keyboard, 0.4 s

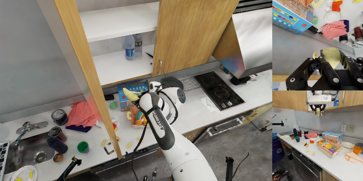R -6 720 501, -60 69 42, -56 1 -83, 40. Camera 1174, 0 78 63, 100 0 0

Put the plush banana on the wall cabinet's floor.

> a35 r95 w16 i2 e1 j3 x39
